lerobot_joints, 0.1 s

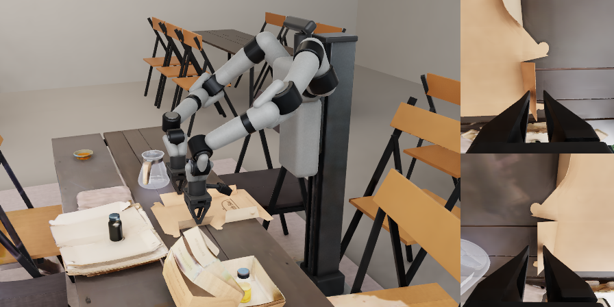R joints -46 22 -58 -82 -50 -44 -74, 437 -19 39, 1 -1 -100, -1 100 -1, 24. L joints -63 39 -77 -69 -60 -53 -35, 441 222 41, 1 2 -100, 0 100 2, 23. Camera 871 1701 821, -32 -88 -34, -94 34 0
{"right_j1.pos": -45.9, "right_j2.pos": 22.3, "right_j3.pos": -57.5, "right_j4.pos": -81.6, "right_j5.pos": -50.4, "right_j6.pos": -44.0, "right_j7.pos": -74.2, "right_grip.pos": 26, "left_j1.pos": -62.8, "left_j2.pos": 38.7, "left_j3.pos": -76.5, "left_j4.pos": -69.0, "left_j5.pos": -60.4, "left_j6.pos": -52.8, "left_j7.pos": -34.8, "left_grip.pos": 25}

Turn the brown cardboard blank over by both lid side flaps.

{"right_j1.pos": -44.4, "right_j2.pos": 22.8, "right_j3.pos": -56.3, "right_j4.pos": -81.3, "right_j5.pos": -51.9, "right_j6.pos": -45.3, "right_j7.pos": -72.9, "right_grip.pos": 27, "left_j1.pos": -61.2, "left_j2.pos": 38.0, "left_j3.pos": -75.7, "left_j4.pos": -67.0, "left_j5.pos": -62.6, "left_j6.pos": -54.0, "left_j7.pos": -32.6, "left_grip.pos": 27}
